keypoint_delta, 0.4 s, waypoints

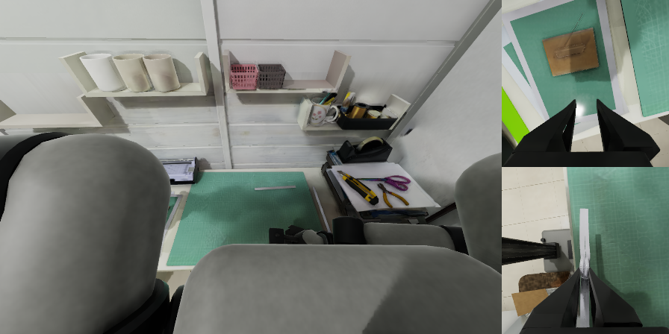R 115 575 165, -45 89 3, 7 1 100, 13. L -413 580 245, 7 97 24, 96 0 -28, 34. Base. Camera 646, 1 72 70, 100 -1 0

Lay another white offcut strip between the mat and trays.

R547499594525508570547500554 L500500500504500499496500501 B500500500
